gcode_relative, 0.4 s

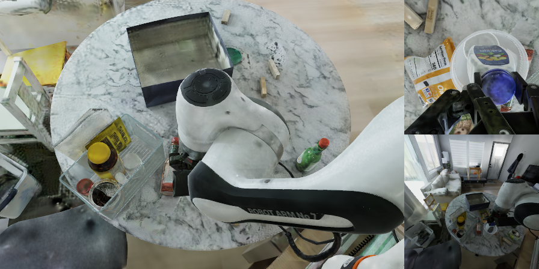R 428 135 190, 0 1 -100, 57 82 0, 40. Camera 255 295 848, 33 -31 -89, -64 -77 3

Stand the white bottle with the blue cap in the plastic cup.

G91 G1 X-2.9 Y2.2 Z-31.6 A0.0 B0.0 C0.0 S0.0
